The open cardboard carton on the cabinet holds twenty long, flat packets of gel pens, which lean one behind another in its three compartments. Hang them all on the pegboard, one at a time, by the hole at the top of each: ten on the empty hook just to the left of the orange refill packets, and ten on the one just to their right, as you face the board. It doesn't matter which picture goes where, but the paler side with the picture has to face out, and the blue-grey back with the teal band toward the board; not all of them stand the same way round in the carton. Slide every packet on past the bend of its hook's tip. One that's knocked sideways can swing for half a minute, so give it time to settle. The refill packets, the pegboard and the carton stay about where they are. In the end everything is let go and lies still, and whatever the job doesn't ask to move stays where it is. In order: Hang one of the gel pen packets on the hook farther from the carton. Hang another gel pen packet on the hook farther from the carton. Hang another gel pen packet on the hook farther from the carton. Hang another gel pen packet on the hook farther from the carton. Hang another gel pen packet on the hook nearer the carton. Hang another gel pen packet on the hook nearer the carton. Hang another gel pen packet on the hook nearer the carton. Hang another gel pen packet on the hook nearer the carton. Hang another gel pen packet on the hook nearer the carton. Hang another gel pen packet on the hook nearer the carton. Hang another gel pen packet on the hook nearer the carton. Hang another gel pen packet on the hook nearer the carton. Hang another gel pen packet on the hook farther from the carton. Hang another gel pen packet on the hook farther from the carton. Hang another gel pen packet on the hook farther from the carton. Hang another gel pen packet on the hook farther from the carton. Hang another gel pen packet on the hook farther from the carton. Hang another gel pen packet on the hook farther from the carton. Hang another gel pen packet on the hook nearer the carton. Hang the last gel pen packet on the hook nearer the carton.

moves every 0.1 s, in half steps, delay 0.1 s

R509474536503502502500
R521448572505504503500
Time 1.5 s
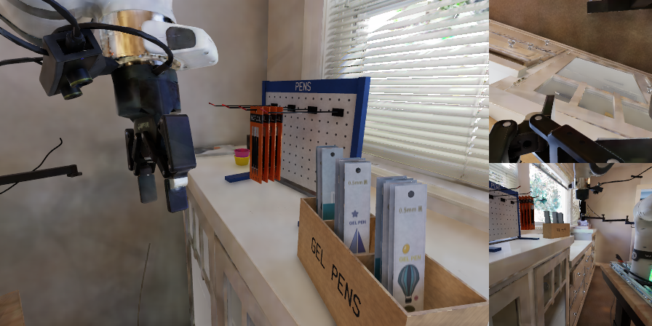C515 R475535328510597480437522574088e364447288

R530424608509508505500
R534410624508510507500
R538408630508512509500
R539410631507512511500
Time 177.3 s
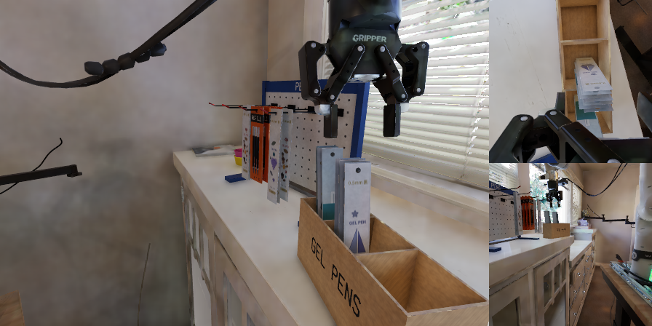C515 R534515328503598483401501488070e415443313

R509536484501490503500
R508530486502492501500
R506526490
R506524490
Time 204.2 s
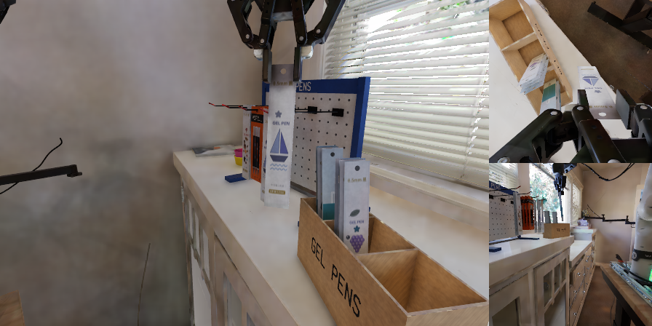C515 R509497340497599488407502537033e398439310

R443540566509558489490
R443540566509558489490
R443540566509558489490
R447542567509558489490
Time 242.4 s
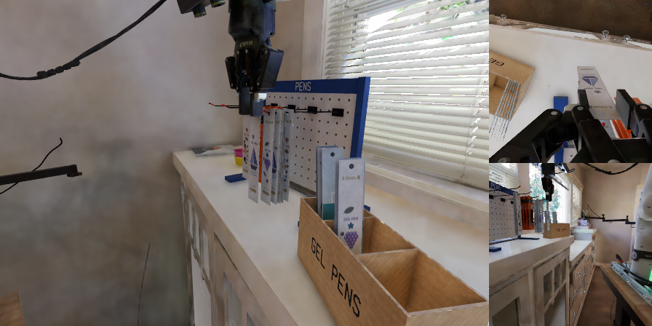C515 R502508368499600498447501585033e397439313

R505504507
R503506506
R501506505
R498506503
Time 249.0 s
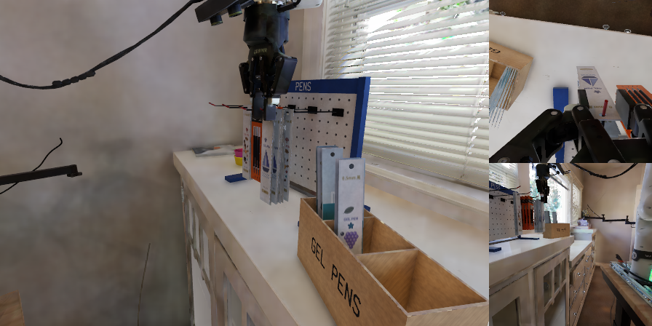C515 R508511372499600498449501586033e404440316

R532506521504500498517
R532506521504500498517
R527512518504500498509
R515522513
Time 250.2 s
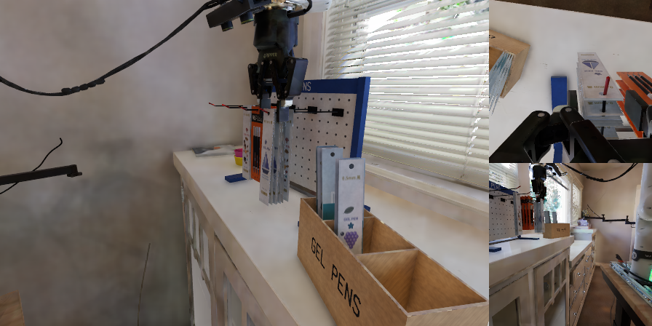C515 R513511375500600500449500586050e408441317

R493432496
R491414495
R494434474495482504521
R499460453493466508521
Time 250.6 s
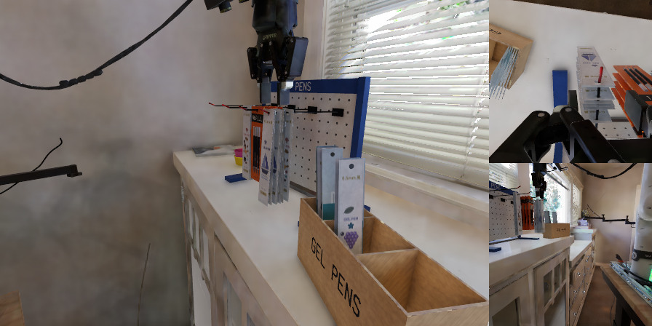C515 R513501375502600501448501586051e407441317

R503486435491452508519
R507498423491446508510
R509502420491444508500
R507500421491442508500
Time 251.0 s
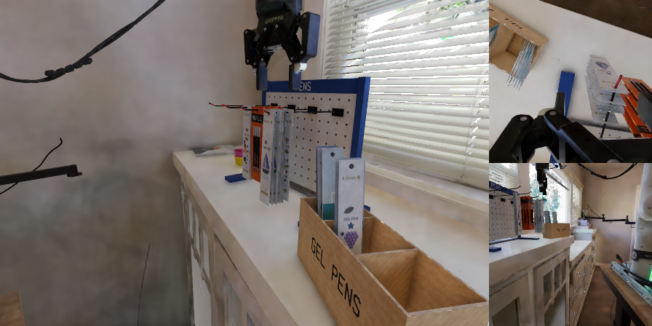C515 R515499367501600497430503571071e407441316

R505500420491440508500
R505502420491440508500
R508504419492440509500
R509510417492440509500
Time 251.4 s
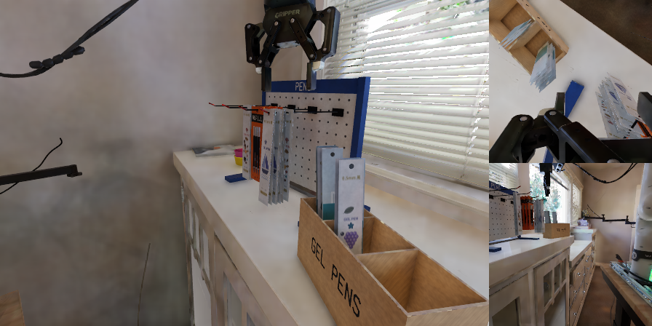C515 R517500357501600492413504548071e407441315

R516518417493440508500
R521524415492440507500
R534534418492442507500
R545542422493442505500
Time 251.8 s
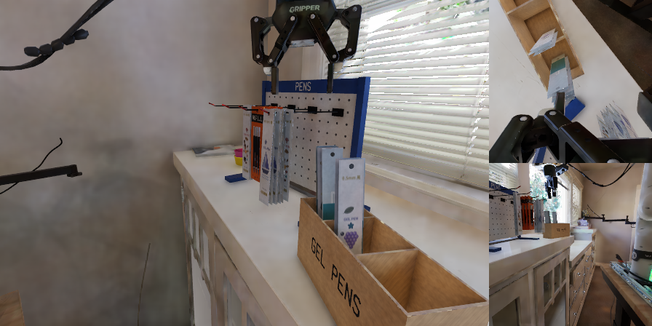C515 R521501345501599488403503522071e408441314

R540538442495456504500
R547546446497458505500
R552550447497458505500
R552546449495460504500
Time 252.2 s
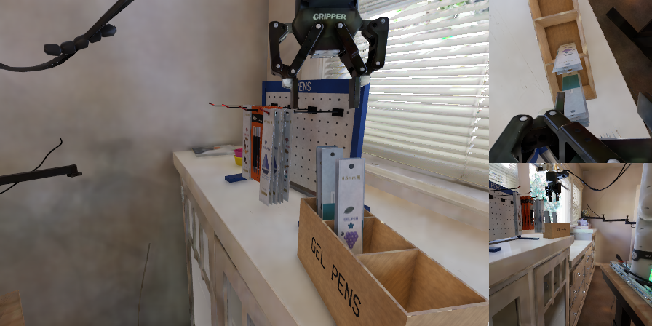C515 R527507337502599486400502501071e411441313

R543554453497468505500
R533558464498476503500
R524556470499480502500
R517548475499486502500
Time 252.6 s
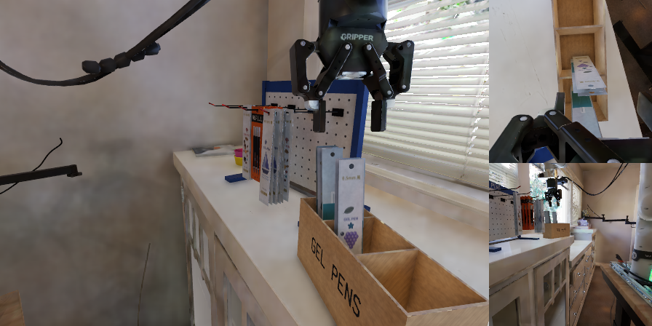C515 R533514332503599484401501489071e414442313

R509540480499490502500
R505534484501492503500
R504532486502494501500
R504532486
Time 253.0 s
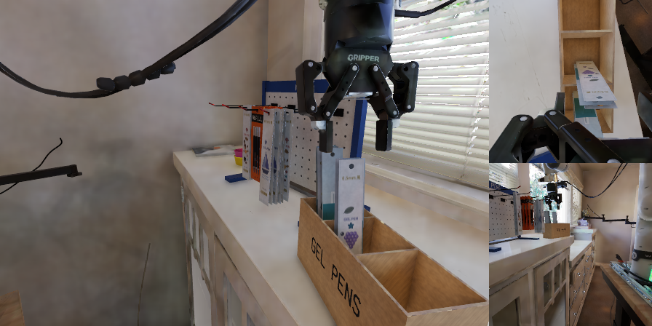C515 R534518331503599484401500486071e416443313

R502530485
R502530485
R502530485
R501524487
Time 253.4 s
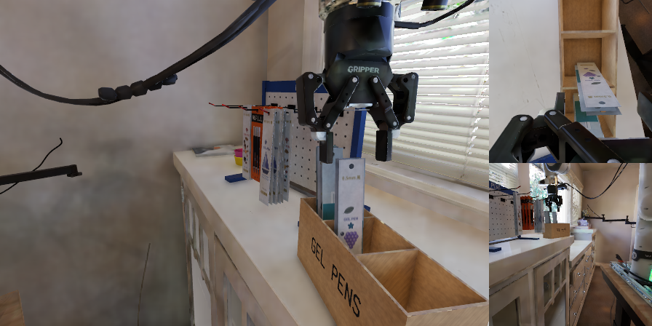C515 R534521331503599484401501486071e416443313

R503518488
R503514488
R503510488
R503510488
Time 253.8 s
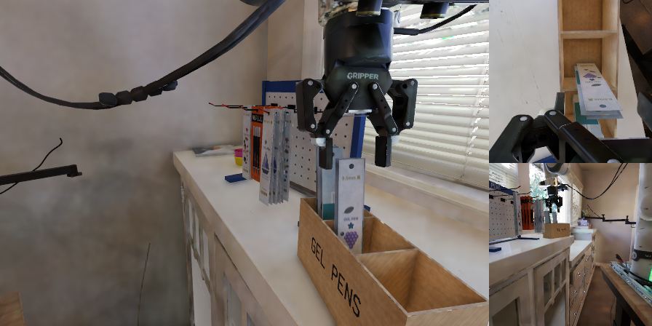C515 R534522330503599484401501486071e416443313

R502510489
R501510491
R500508496
R501504498
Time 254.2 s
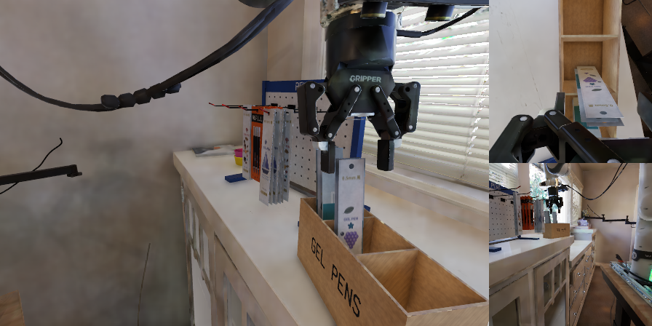C515 R534523329503599484401500484071e416443313

hold
hold
hold
hold
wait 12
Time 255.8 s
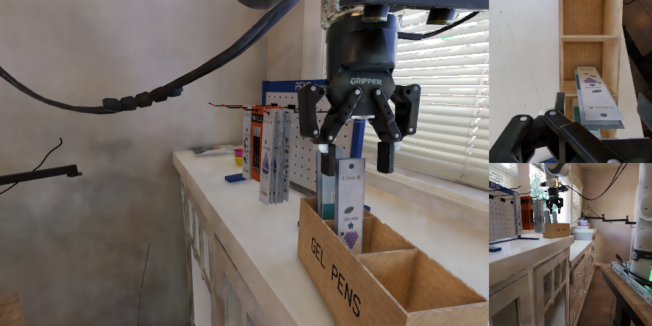C515 R534524329503599485401500484071e416443313

R502498501500500500460
R500498500500500500460
R500500500500500500460
R500500500500500500460
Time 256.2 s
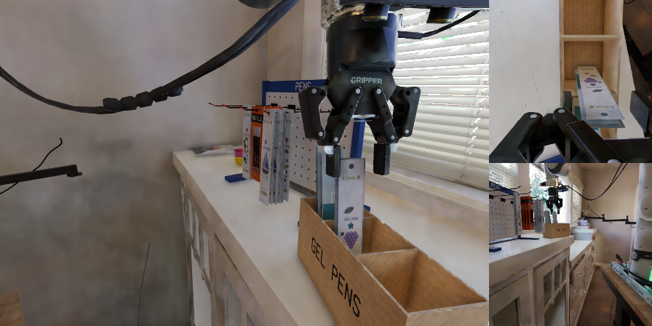C515 R534524329503599485401500484050e416443313

R500500500500500500469
R500500500500500500478
R500500500500500500486
R500500500500500500487
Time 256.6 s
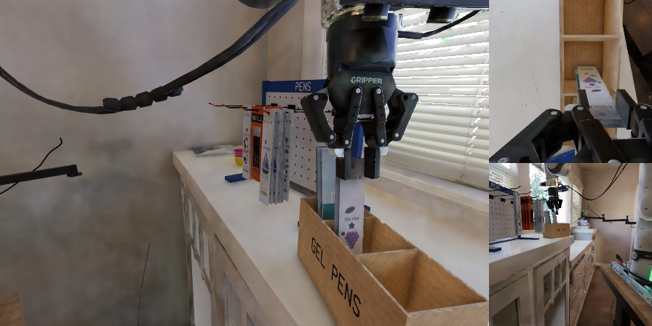C515 R534523329503599485401500484033e416443313

R500500500500500500487
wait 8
R498488499
R499474497
R499426502
R495384504
R491398504
R490430506
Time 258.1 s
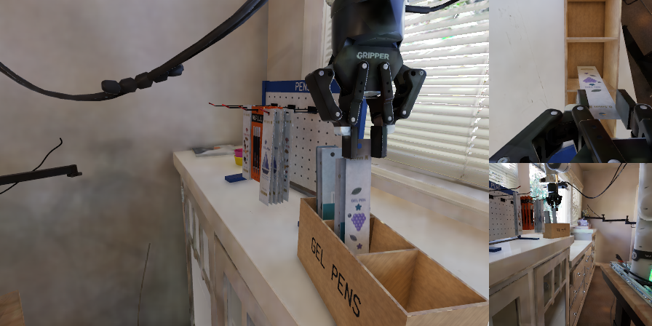C515 R536512329504599485401502485033e416443313

R488470505
R486494504497498505490
R487500502497498505490
R489500503
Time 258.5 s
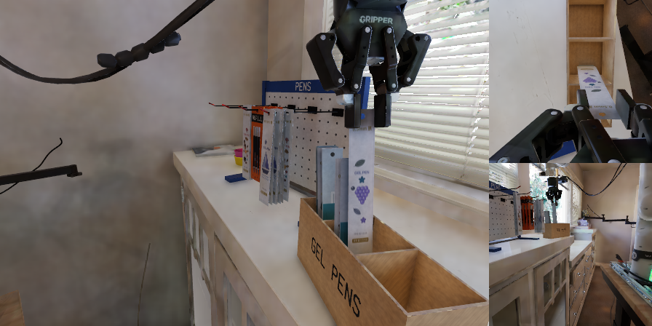C515 R535508329504599485401502484033e415443313

R492500502
R496498500
hold
R502498497
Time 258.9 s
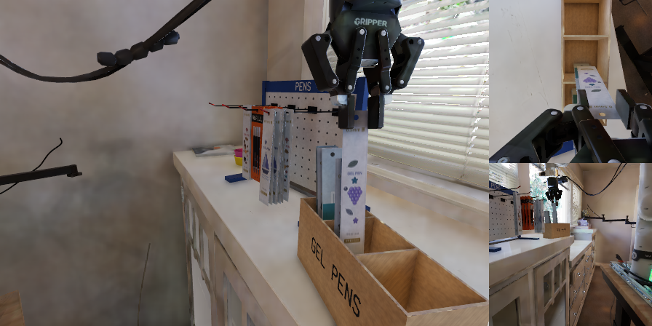C515 R534509330503599485401500484033e415443313

R502498497
hold
hold
hold
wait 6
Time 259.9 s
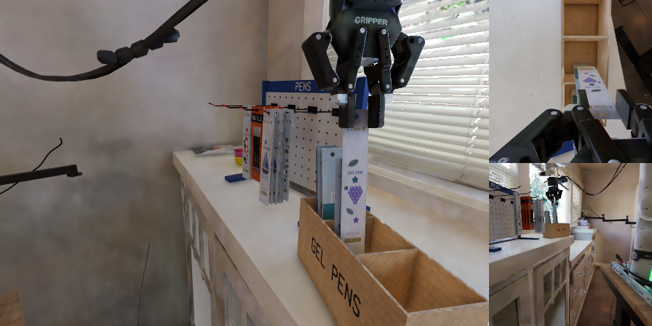C515 R534508330503599485401500484033e415443313

R500454504
R499410509
R473400507501512498490
R450412503500522496490
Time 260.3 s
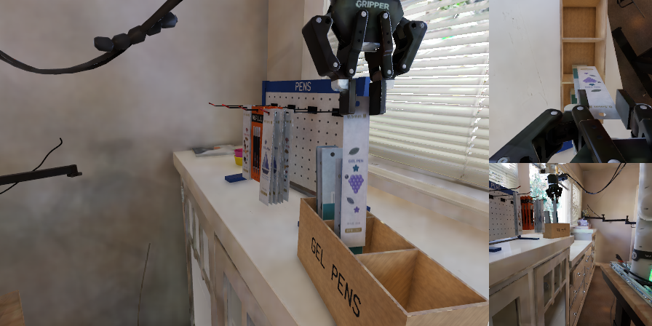C515 R533500329502599484401500484033e414442313

R442444501500524496490
R421468500503532495490
R407484501503540495490
R414496501503534495490
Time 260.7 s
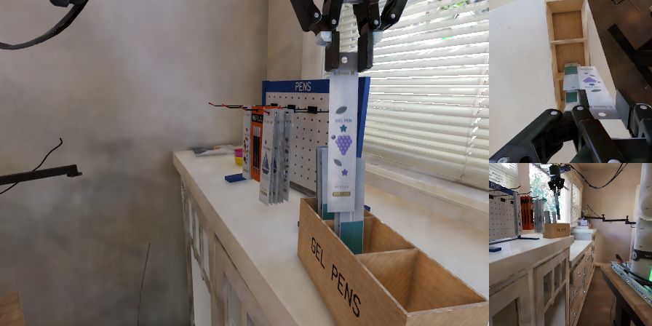C515 R526492329502599484400502498033e410441312

R413510519505540496490
R416522537507544495490
R419536557510552494490
R422544570512554495490
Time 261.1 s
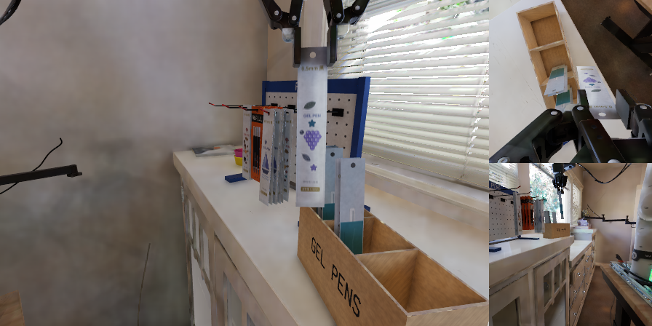C515 R517492331501599484402504518033e402440311

R427546578515556495490
R433546579516556493490
R436546578516558493490
R437546577516558493490
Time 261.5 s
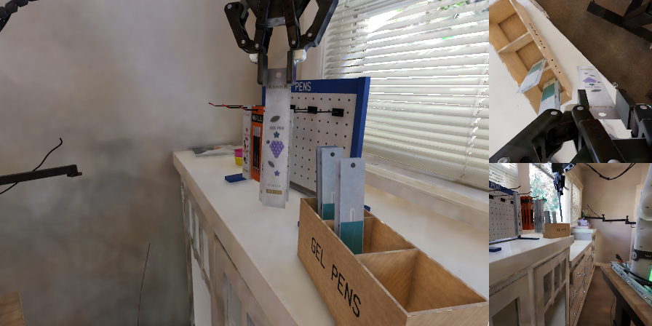C515 R508497342498599487410504543033e397439311

R437546577515558490490
R437544577515558490490
R439544578515558490490
R441544577516558493490
